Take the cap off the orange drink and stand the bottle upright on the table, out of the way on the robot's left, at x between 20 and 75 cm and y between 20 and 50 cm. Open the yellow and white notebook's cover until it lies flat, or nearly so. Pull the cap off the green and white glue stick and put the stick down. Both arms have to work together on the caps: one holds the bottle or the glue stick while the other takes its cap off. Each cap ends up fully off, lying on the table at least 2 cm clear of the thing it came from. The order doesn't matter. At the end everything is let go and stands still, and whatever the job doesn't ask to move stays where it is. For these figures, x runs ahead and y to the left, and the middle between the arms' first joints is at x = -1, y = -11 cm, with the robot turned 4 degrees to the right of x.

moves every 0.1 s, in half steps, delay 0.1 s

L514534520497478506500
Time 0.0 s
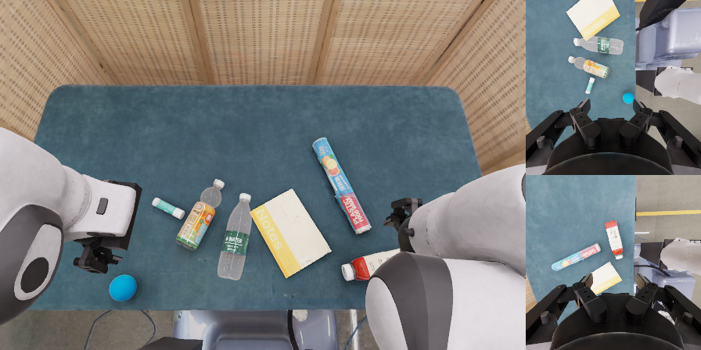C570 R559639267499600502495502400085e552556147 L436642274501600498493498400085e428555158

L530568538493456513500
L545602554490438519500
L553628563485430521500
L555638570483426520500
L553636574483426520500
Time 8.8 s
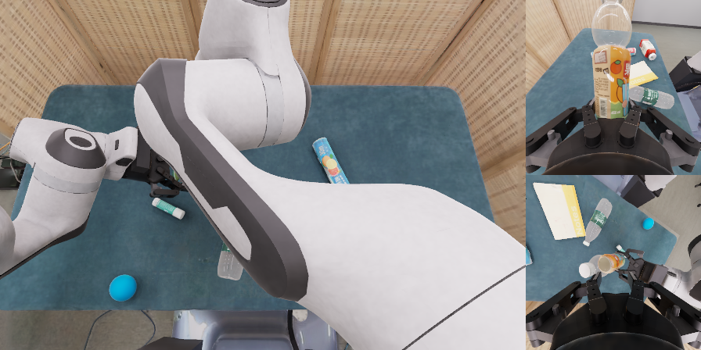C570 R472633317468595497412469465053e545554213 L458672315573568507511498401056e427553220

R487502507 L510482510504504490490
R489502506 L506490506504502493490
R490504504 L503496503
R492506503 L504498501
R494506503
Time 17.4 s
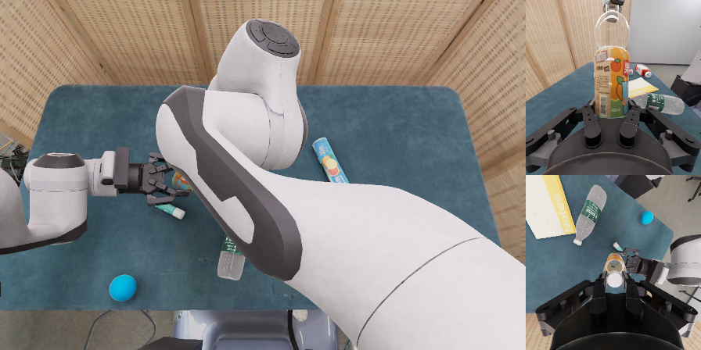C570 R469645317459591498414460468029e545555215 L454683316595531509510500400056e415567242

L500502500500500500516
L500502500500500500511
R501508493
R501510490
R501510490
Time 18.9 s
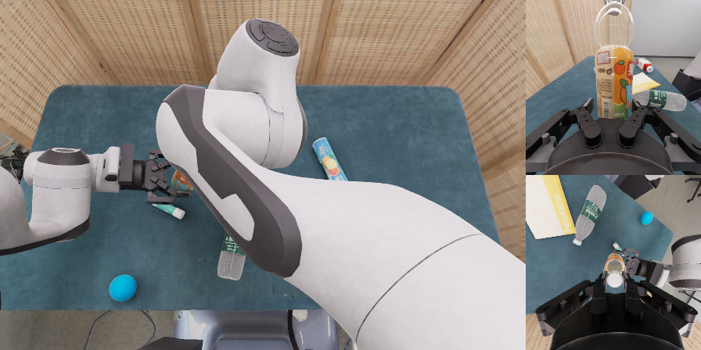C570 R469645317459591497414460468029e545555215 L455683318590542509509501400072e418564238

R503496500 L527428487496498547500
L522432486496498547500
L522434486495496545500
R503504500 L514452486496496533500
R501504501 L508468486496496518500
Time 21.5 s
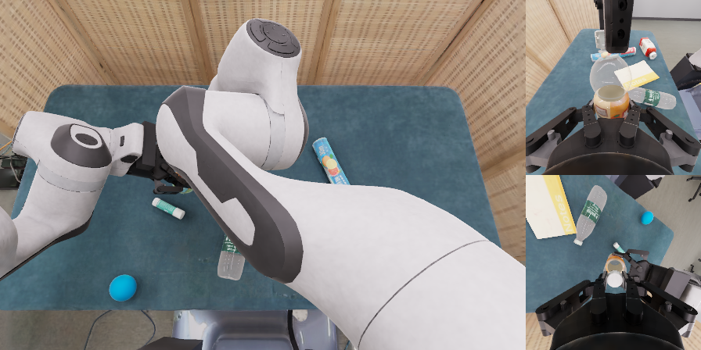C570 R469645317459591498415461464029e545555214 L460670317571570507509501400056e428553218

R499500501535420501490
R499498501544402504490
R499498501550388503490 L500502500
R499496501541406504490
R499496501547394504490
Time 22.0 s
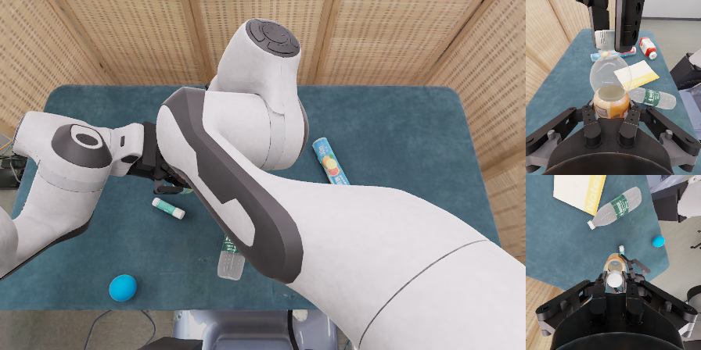C570 R470645317459591498452477415029e545555214 L460669316571570507509501400056e429552218

R497496500551384505490
R497496500541404504490 L499504501
R497496500545396505490 L499504501
R496496499550384503490 L497504503
R496496499541406504490 L497504503
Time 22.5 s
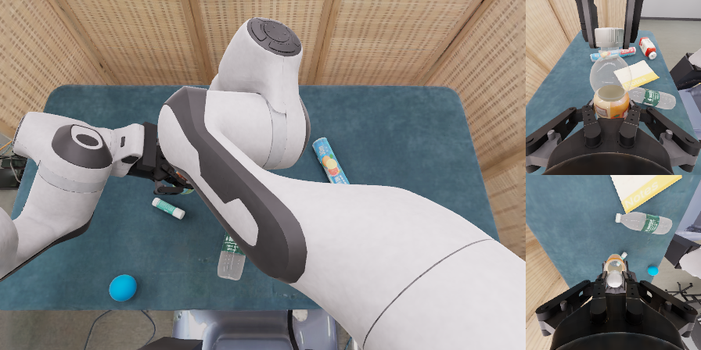C570 R470644317459591498506501400029e545555214 L460670316571570507509501400056e429552218

R496496499545396505490 L497504503
R496496499550386503490 L497504506
R496496499541404504490 L497502506
R494496497545394502490 L496502507
R496496499550384503490 L497502509
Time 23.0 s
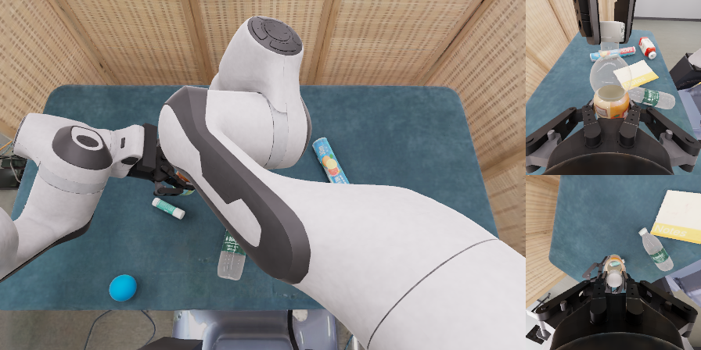C570 R470644317459591498567529432029e546555214 L460670316571570507509501400056e429552218

R496498499540406505490 L499502507
R496498499544396504490 L497502506
R497498497548386505490 L496502507
R497498497538406504490 L497502509
R499500499544396504490 L499500507
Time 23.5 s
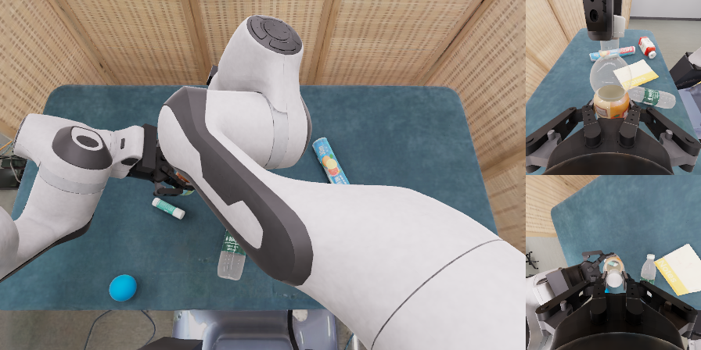C570 R470643317459591499591541489029e547555214 L460671316571570507509501400056e428553219

R499500499550386503490 L499500507
R499500499540404502490 L501498504
R497500497544394504490
R497502497550384503490 L503500497
R497502497538404504490 L504500496
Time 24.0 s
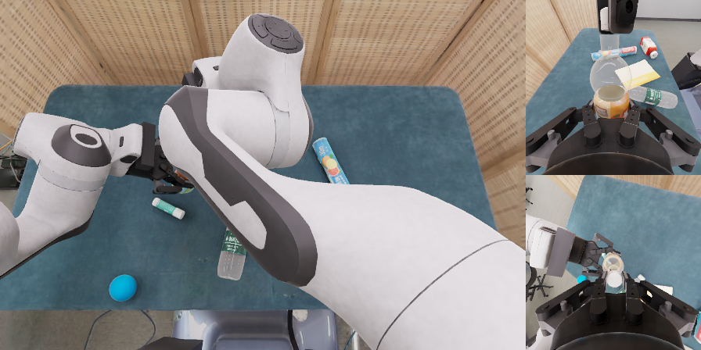C570 R471643317459591499576535554029e547555214 L459671317571570508510501400056e428553220

R503492497523438502490 L503500494
R510482498511468503490 L503500494
R508482497504482501490 L503500494
R510474496501488501490 L503500494
R510468496501490501490 L503500494
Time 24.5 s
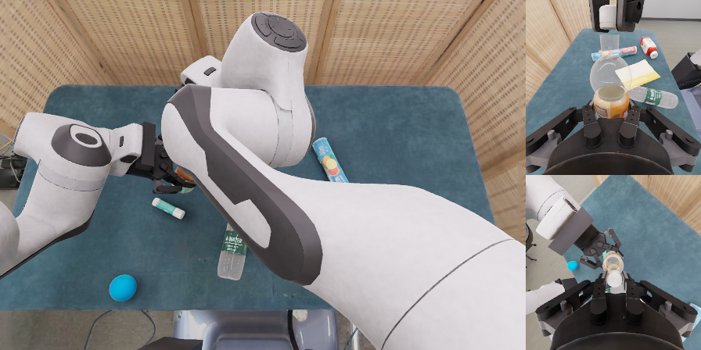C570 R472642318459591499556526578029e548555214 L459671317571570508509502400056e428553220

R508464494501490501490 L501500493
R508462494500492503490 L500500494
R508464494499492501490 L500500494
R506466494499492501490 L500500494
R506466494497492503490 L500500494
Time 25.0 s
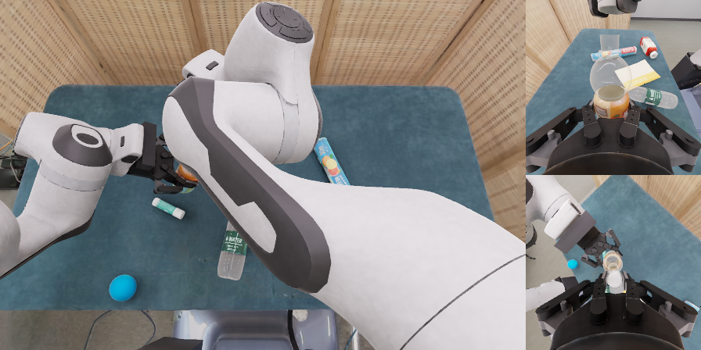C570 R473639318460592499556525579029e548554212 L460671317571570508509502400056e428553220

R504472496499492504490 L499500496
R501478496499492504490 L499500496
R500482494499492504490
R498484493499492504490
R497484494499492504490
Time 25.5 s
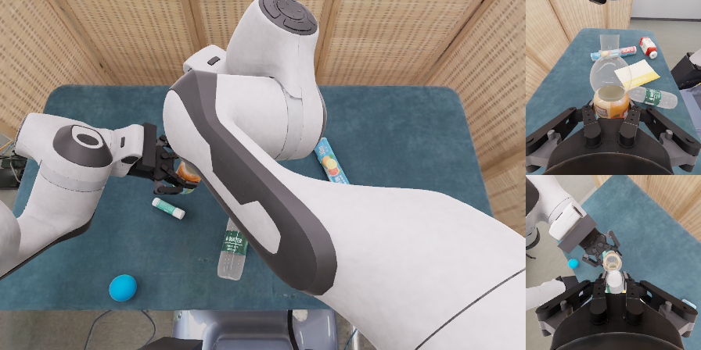C570 R474637318460592499556525579029e548554212 L460671317571570507509501400056e428553220

R497484494499492504490
R497486494499494504490
R497490497
R497494497
hold
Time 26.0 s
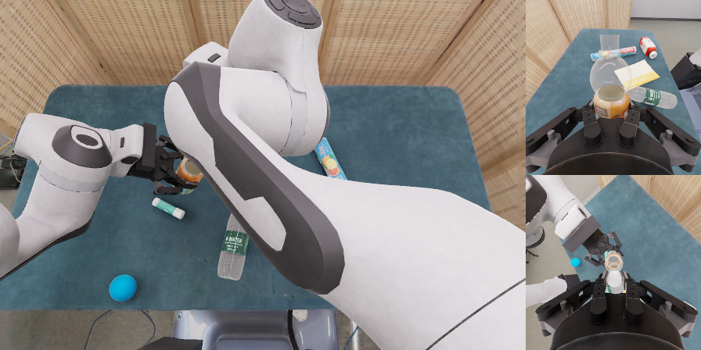C570 R474635317459591497552526581029e548554211 L460671317571570507509501400056e428553219

hold
hold
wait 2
R494504500499510496490 L474500483500500494490
R489506500496520493490 L450500465501500490490
R482510499494530489490 L430498449500500486490
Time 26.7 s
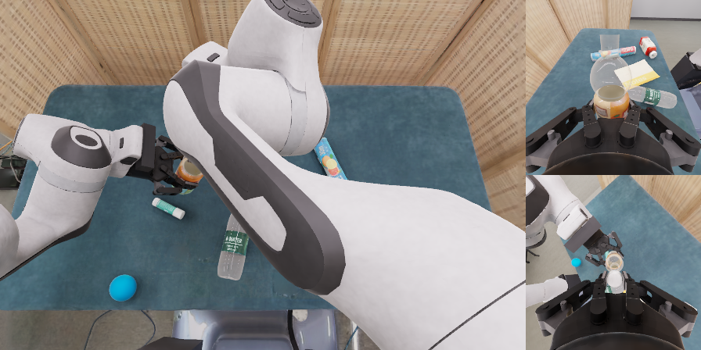C570 R474635317458591497553527580029e548553211 L459671316571570507509502400056e428553219

R483510500497526489490 L438494454500500486490
R480510503498528487490 L438490451500500486490
R480512506498532484490 L440490450501502484490
R482514507498534484490 L434490442501502484490
R483512509498528487490 L446492453501502487490
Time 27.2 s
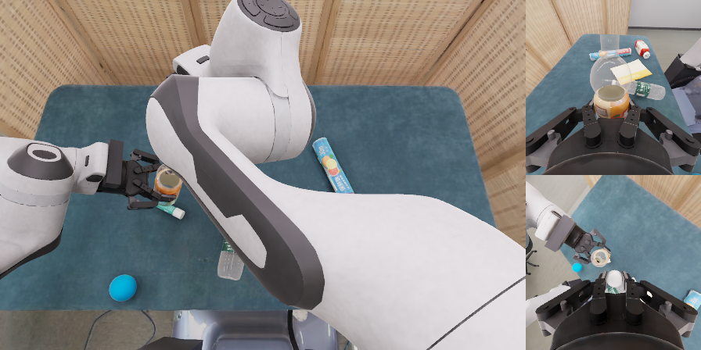C570 R471636315464593499568527569029e547554211 L445671307577563509510501401056e424552216

R482520510498530487490 L443492450500502486490
R482530513498532487490 L440492447500504486490
R479538516498534487490 L431492442500504486490
R482536516500528489490 L443494453500504489490
R482550516500530489490 L440498453500502486490
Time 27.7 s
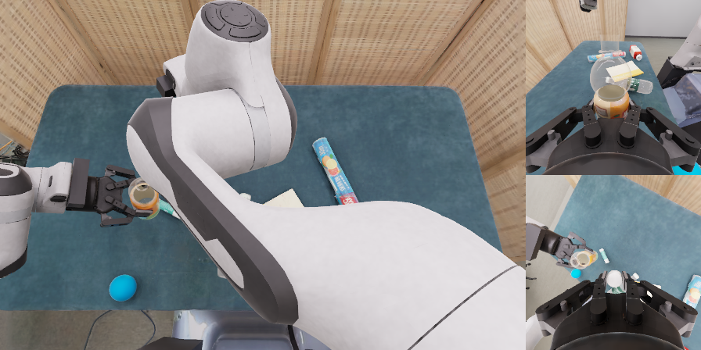C570 R468638314470595501578524557029e546554212 L433671299581557509510501401056e421552215

R486564517498532487490 L440502450500504486490
R485578516498536487490 L433508446500504483490
R486568514500528489490 L444510457500504486490
R487576513500528489490 L440520459498502484490
R487582513500530489490 L437528459498504484490
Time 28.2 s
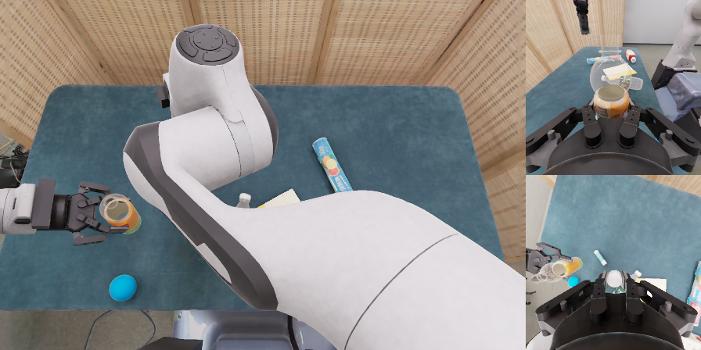C570 R466647314477597502588520543029e544556217 L422670289585551511511502401056e416552214

R487592513498534487490 L430532454498504482490
R489578511501528490490 L440528467498504484490
R487582510500528489490 L434532467498504484490
R487586510501532487490 L433536466498506484490
R485594510500536486490 L424540460498506482490
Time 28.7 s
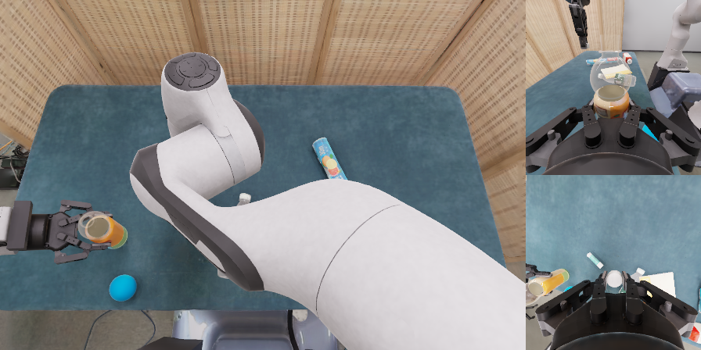C570 R465660314483599501595516527029e542560223 L412674281589544512512502401056e410555219

R485576510501526490490 L439534471497506486490
R483582512501528490490 L444540474497506486490
R483586514503532489490 L452544478498506487490
R483592517501534487490 L454546478498506487490
R478602517501534487490 L460550484498506490490
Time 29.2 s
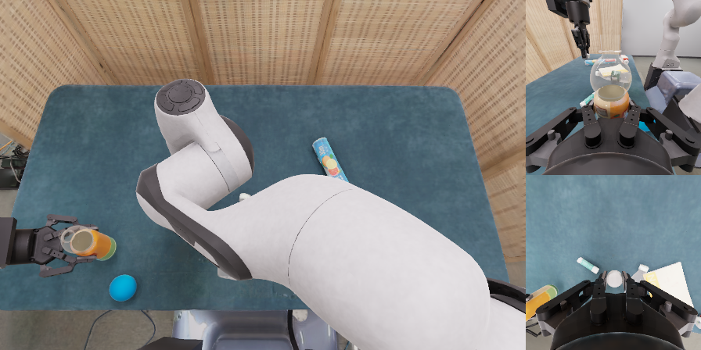C570 R464676313492600500599508507029e538565229 L402681274592538512512501401056e402561225

R475608517501532487490 L469550489498506490490
R475604520501530487490 L476546493498506493490
R478604520501526490490 L484542496498506493490
R479600522504522493490 L489538500498506493490
R483592523506516494490 L490534502499506496490
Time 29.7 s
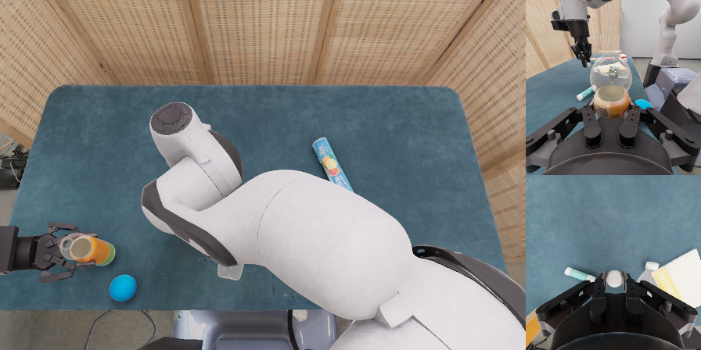C570 R462691312498600497600502492029e533572236 L399688272593536511511501401056e397566230

R486582523506512494490 L490524504499504496490
R488570521507508496490 L490518504
R486558520508504497490 L492512506
R488548519507504498490 L492510506
R489540517507502498490 L492508506
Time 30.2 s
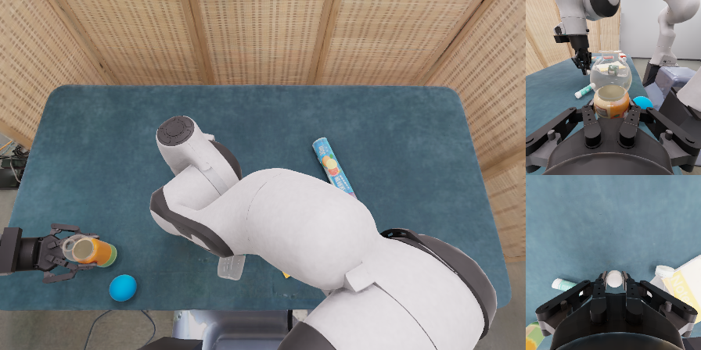C570 R462704313499600496599500487029e530578241 L399690272593536510511500401056e396568233

R489536517508502497490 L492508506
R489534517508502497490 L494508506
R488534516508502497490 L497506503
R488534516508502497490
R489534514508502497490
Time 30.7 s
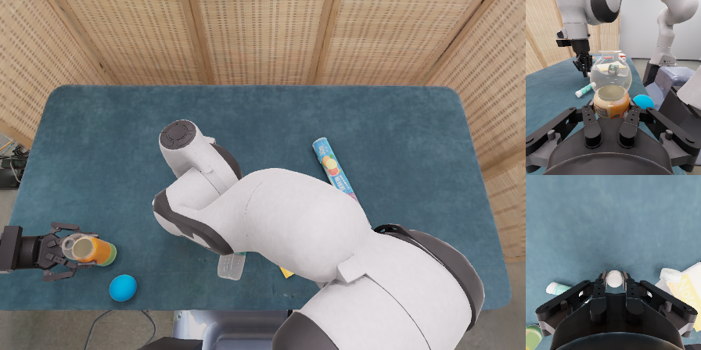C570 R462708313499600496599500487029e529580243 L398692273593534509510500400056e395569234

R490528516507502498490
R490522516507502498490
R490518516507502498490
R490516516508502497490
R492516514508502497490
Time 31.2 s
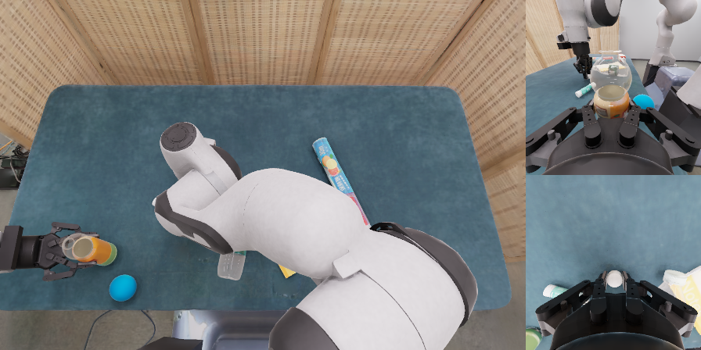C570 R461710314499600496599500486029e529582243 L398692273594534509510500400056e394570234

R492516511507502498490
R493512507
R496506504
hold
R501496501
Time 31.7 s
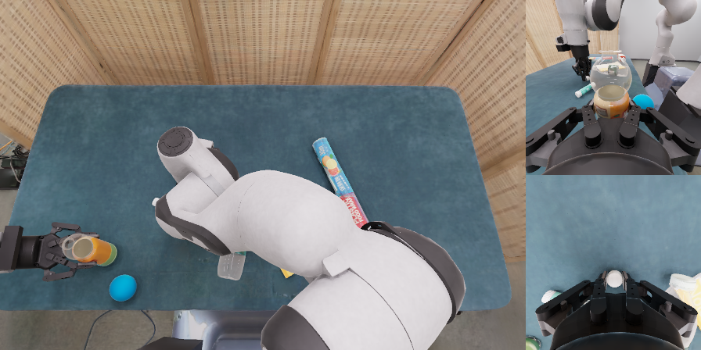C570 R460712315500600500599500486029e527583244 L398692273594534509509500400056e394570234

R503496500
hold
hold
hold
R503498497
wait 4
R503498497
hold
R501498496
R501498496
hold
hold
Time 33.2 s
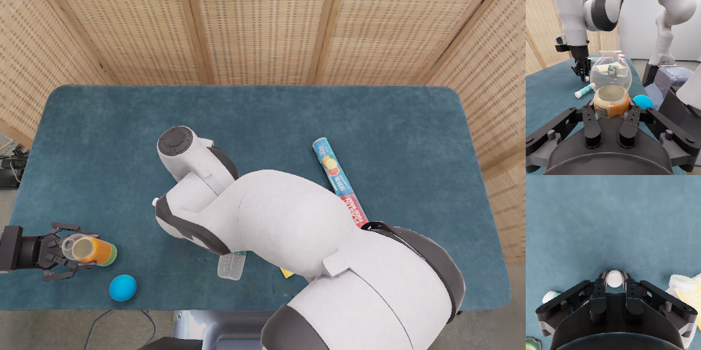C570 R460712316500600500599500485029e527583244 L398691272594534509509500400056e394570234

R503498497500500500523 L499502501500500500529
R501498499500500500523 L499502501500500500529
R501498499500500500523 L499502501500500500529
R500498500500500500515 L499502501500500500522
R500500500500500500506 L499502501500500500513
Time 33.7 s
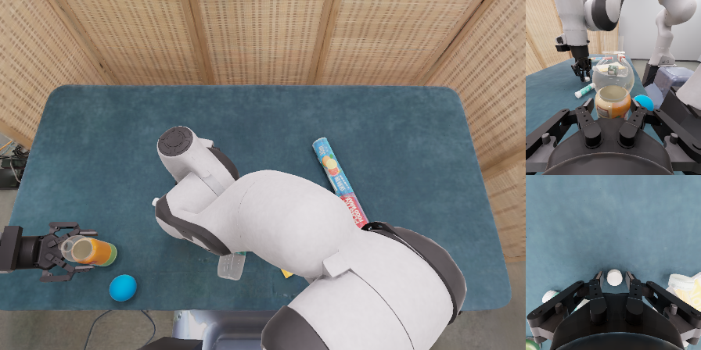C570 R460711315500600500599500485051e527583244 L398691272594534509509500400081e394570234

hold
hold
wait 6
R500470500497508503500 L470496499
R500438500497514506500 L442490497
R500412497494524509500 L416484494
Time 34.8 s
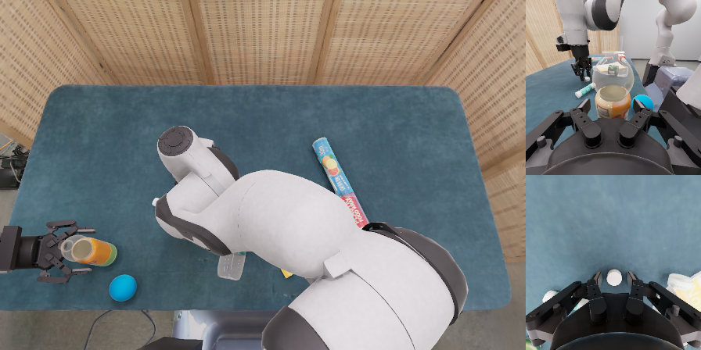C570 R460710316500600500599500484051e528582243 L397691273593535509510500400085e394570234

R500398489490528510500 L404480493
R505406477487538513500 L407478510499506501500
R508422469486544514500 L411480528497510506500
R512446459485554519500 L429480565497518514500
R515464453482562521500 L442480591497524520500
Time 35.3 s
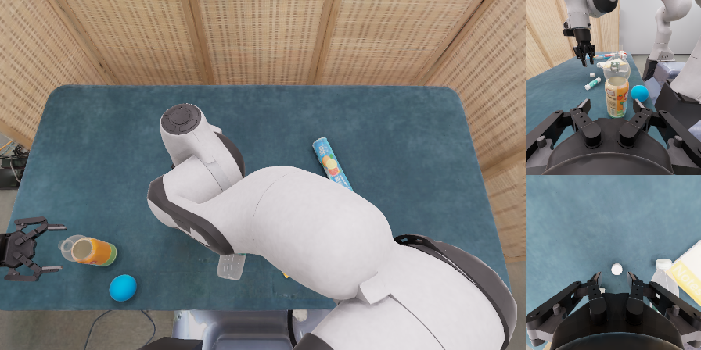C570 R460695316491600498593508463051e532574238 L380687275591539510509504401085e390571232

R513474452483568523500 L478486604499528524500
R513476455485570524500 L506494606499532527500
R513474455486570526500 L551512591498532531466
R512472453486570526500 L582526579499530535466
R513470455486570526500 L610530565501528537469
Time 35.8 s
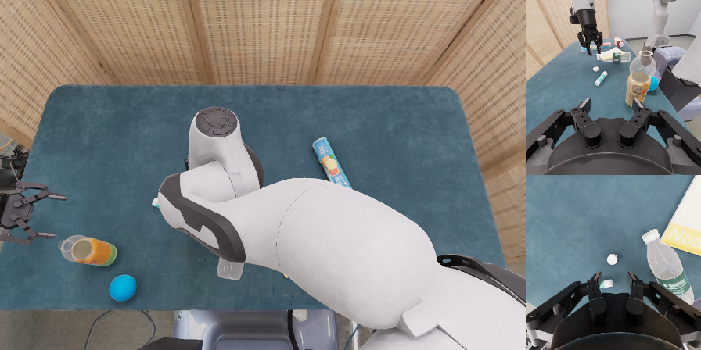C570 R463690310473596496563515424051e538567232 L380686295583556495490506401072e396572238

R513470455486572526500 L625526552503526537479
R513468457486572526500 L635520542503526537488
R513468457485572524500 L636518535503524537500
R515468459486570523500 L632520530505524538500
R514468460486570523500 L628524529505524538500
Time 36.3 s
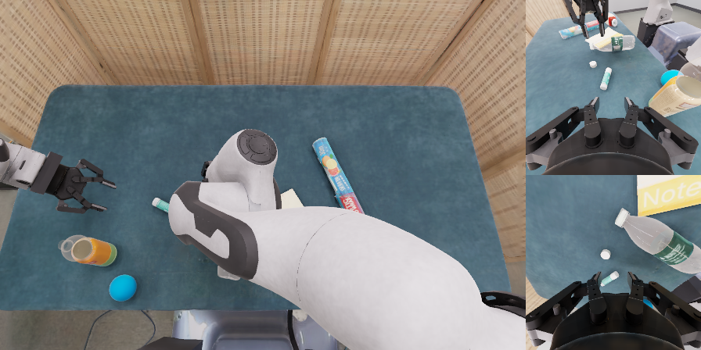C570 R466686304459591503525514404051e542561225 L403691307568571484472505404051e409568240

R514468460488570524500 L612536517503522537500
R512468462488570524500 L596544507505520535500
R511470463486566523500 L566548492503516528500
R509470464488562521500 L541546481503512523500
R504474473492548517500 L514530480500506514500
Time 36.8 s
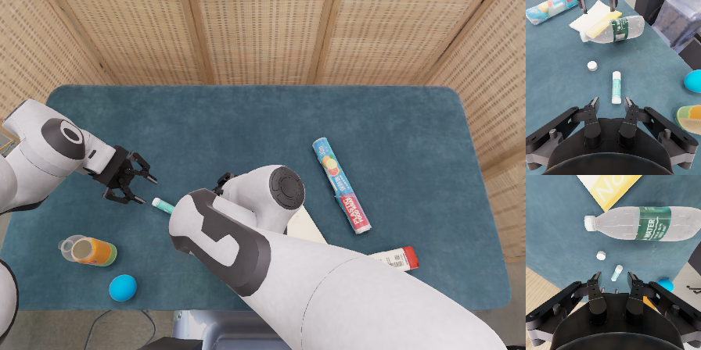C570 R469682298450585516478506403051e543556216 L424698312550584479458502409051e420565241

R501476479495538514500 L500516483500502508500
R496480487497520509500 L493506487500500506500
R491486494499510507500 L493502490
R489488497 L496502490
R486490500 L496502490
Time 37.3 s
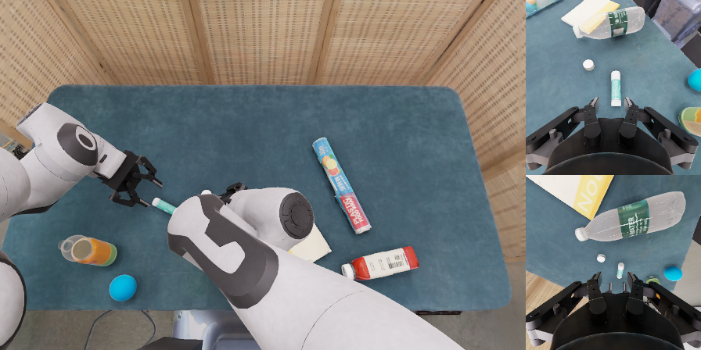C570 R471680295450583524458500409051e542554211 L425701311546586478456501410051e422565241

R484490499 L496500490
R483490497 L498498493
R484490499 L499496496
R487492502
R493494504
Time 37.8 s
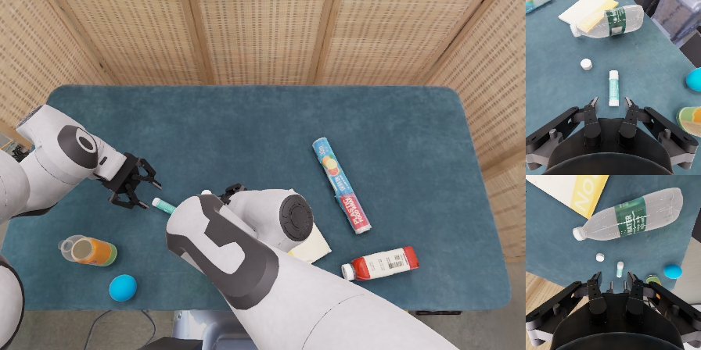C570 R470679295449582524457500410051e542554210 L424701310545586478456501410051e422565241

R494498506
R497500506
R496500504
R496502501
R497502500
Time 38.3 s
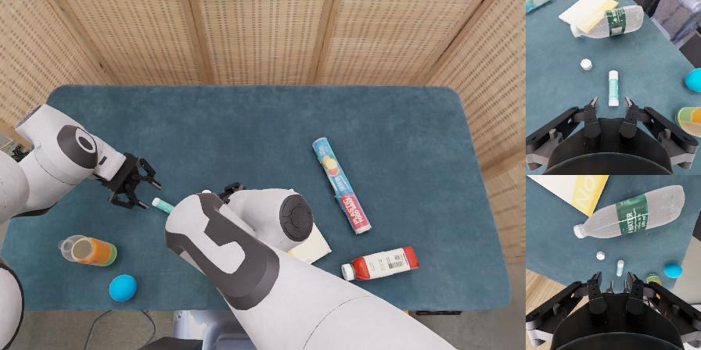C570 R470678295448582525457500409051e542554210 L424701310545587478456500410051e422564240

R497504500
R497504500
R497504500
hold
hold
hold
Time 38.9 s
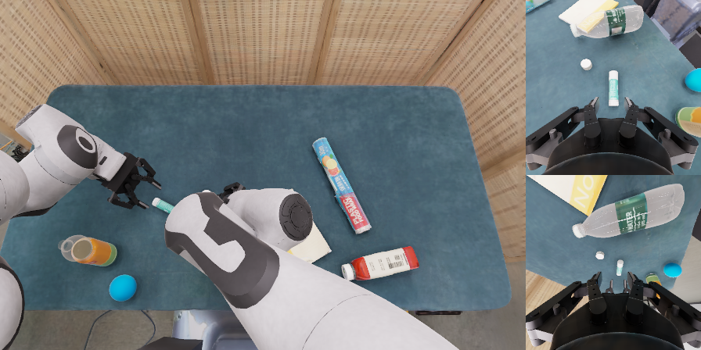C570 R469678295448582524458500409051e542554210 L424701310545587478456500410051e422564240

hold
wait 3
L510520493
L520536486
L527548481
L534552483
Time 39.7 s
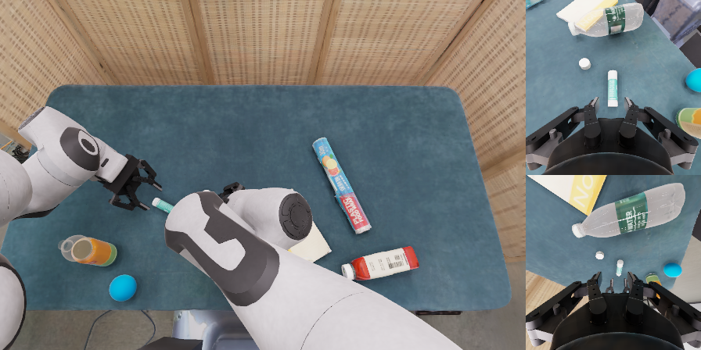C570 R469679295448582524458499409051e542554211 L425703309544587478456499410051e422565241

L534546488
L531540494
L523524500
L516514501504498496500
L511506505504498496500
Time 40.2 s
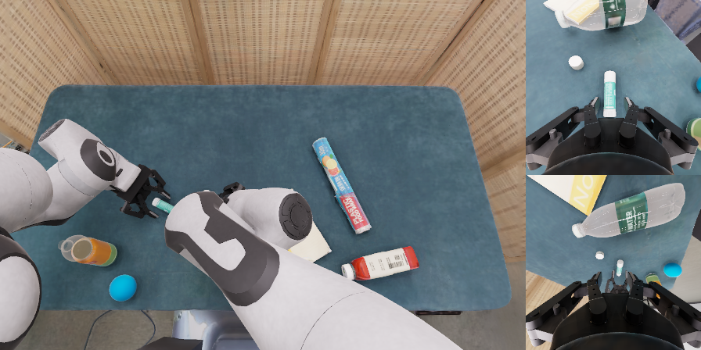C570 R469679295448582524458499409051e542554211 L429711305543587476456497410051e424567244

L511502505504498496500
L511500505503498494500
L511500505503498494500
L510500504503500494460
L506502503503502497460
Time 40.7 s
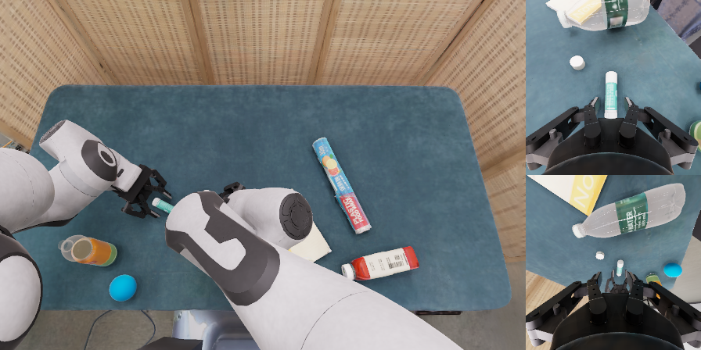C570 R470679295448582524458499409051e542554211 L429711306544587477457498410049e424567244

L501502501503502497460
L499502499501500499462
L497502500500500500472
L497502497500500500476
L497502497500500500476
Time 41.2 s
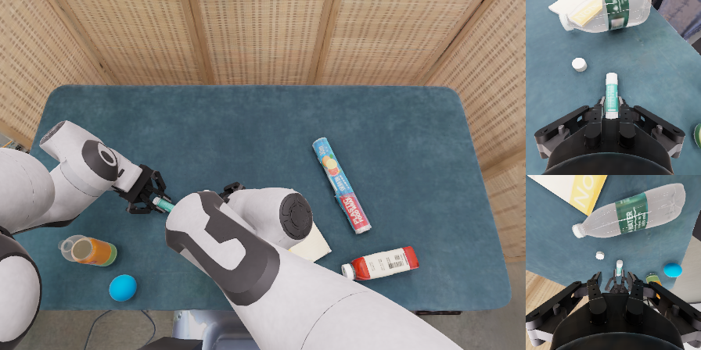C570 R470679295448582524458499409051e542554211 L430711307545587478456500410024e423567244

L497502497500500500477
L497502497
L497502497
L497502497
L497502497
R462510505 L494476500
R425522511 L492452500
R393534519 L480436506499498501490
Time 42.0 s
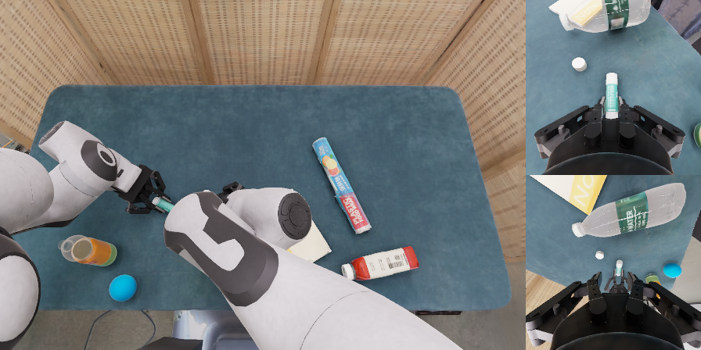C570 R468679295448582524459500409051e542555212 L430711307545587479457501410023e423567243

R376546525 L472424512
R383556529499506501500 L468428510
R397562534499506501500 L466438512494496500490
R426558534499508501500 L476454507494496500490
R448550533497508503500 L487466502492498500490
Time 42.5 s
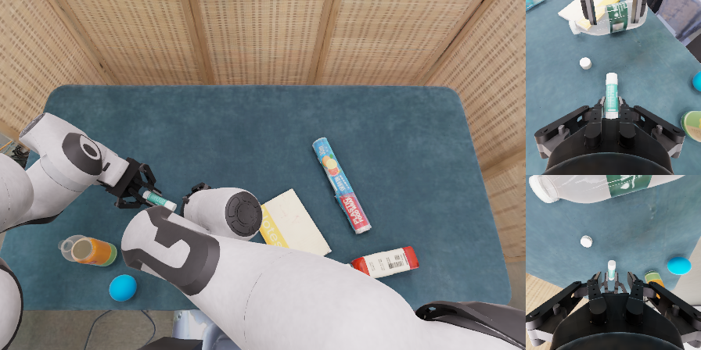C570 R447686297448582522462501408051e535562225 L424703310546587482458503409023e422564240

R471534527499510501500 L497474497492500500490
R483518523499508501500 L501476499492500500490
R489506517499508501500 L501476499493500502490
R490500510500508503500 L500476500493500502490
R492498506500508503500 L500478500493500502490
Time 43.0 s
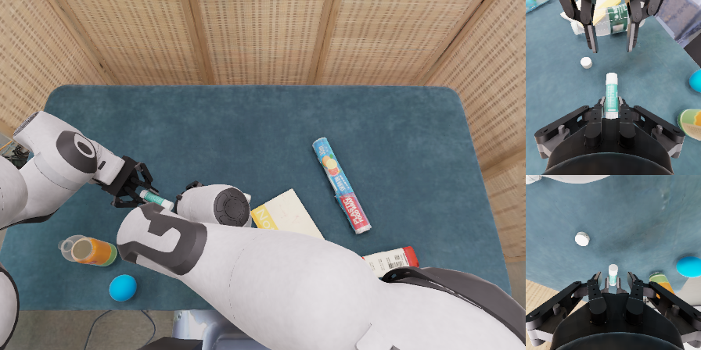C570 R444690300448582522461500408051e532567230 L424702309546587481459502409023e421564240

R493500504499508501500 L500482500
R493500502499506501500 L500490500
R493500502
R496500501
L501504499
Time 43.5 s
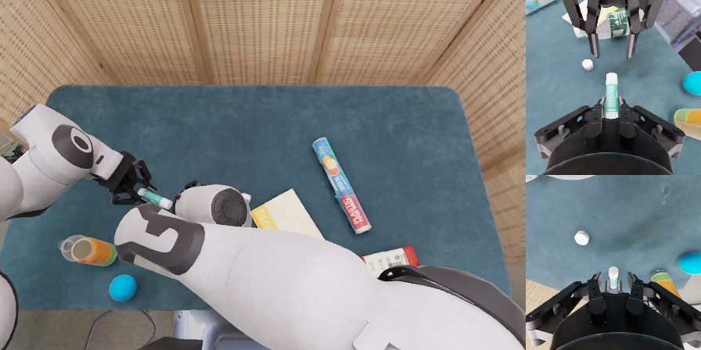C570 R443690301448582524458500409051e532568230 L424699310546586479459499409023e422564239

L500504497
L500504497
L500504497
L500504497
L500504497
L500504497
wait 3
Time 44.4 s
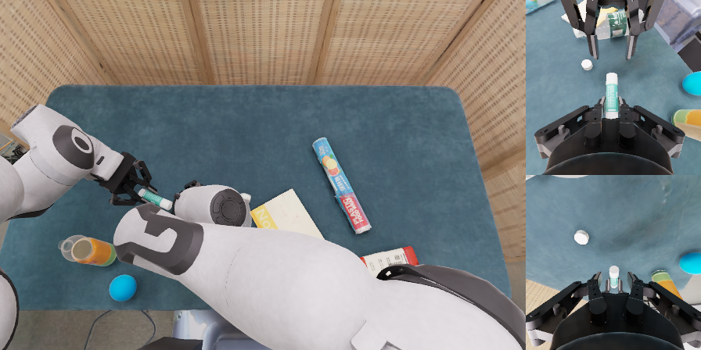C570 R443690301448582524458500409051e531568231 L424699309546586478459499409023e422564239

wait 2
R490518504
R478534512
R471548516
R466554520
R471552522
R475546523
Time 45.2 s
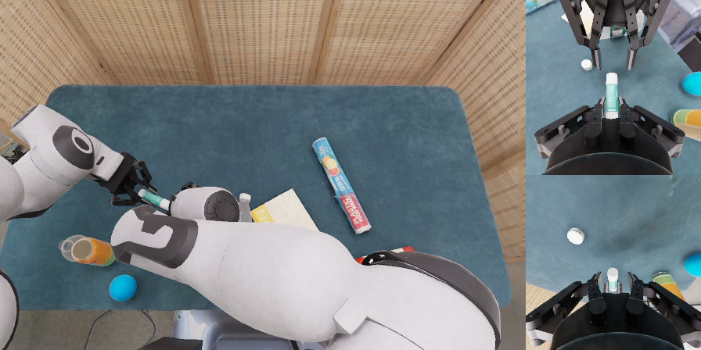C570 R439696301448582523459500409051e529573235 L424700309546586478459499409023e422564239

R485530521
R492518517
R497508514
R500504511
R503502508
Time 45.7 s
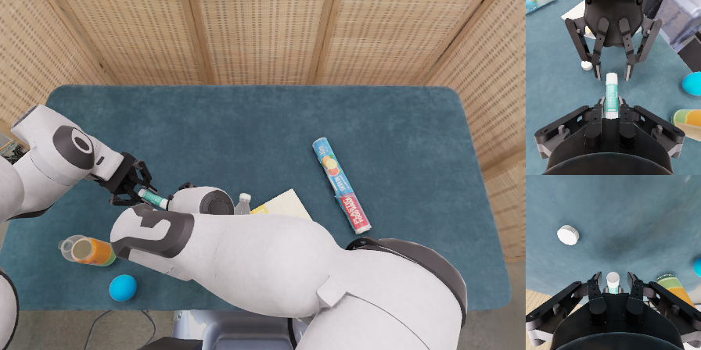C570 R437700303448582523458499409051e527577238 L424700309546586478459499409023e422564239

R503502508
R503504506501498499460
R501502504500498500460
R500502500500498500460
R500502500500498500462
